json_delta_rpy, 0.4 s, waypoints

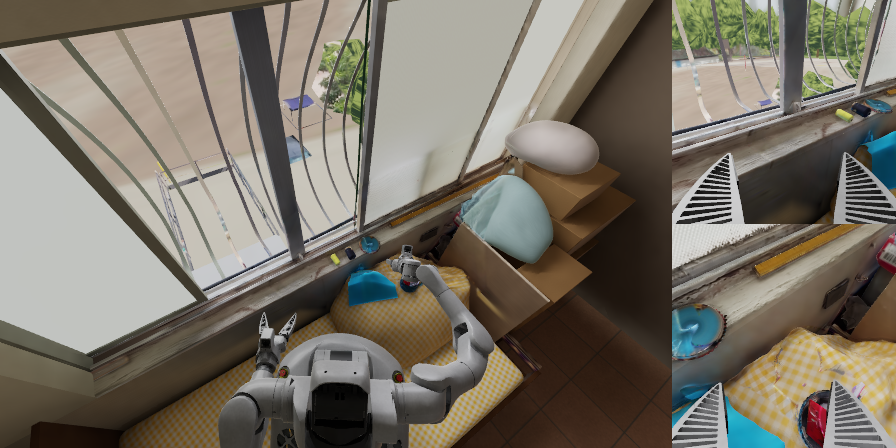R 667 -289 445, 59 -6 -80, -14 -99 -3, 114. L 336 258 536, 92 1 -38, 1 -100 1, 119. Camera -104 -6 1675, 64 3 -77, 4 -100 -1

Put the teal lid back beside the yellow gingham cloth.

{"right": {"position": {"x": 110.2, "y": 124.8, "z": 0.9}, "rotation": {"roll": 2.0, "pitch": -10.2, "yaw": 5.3}, "grip": 1.00}}
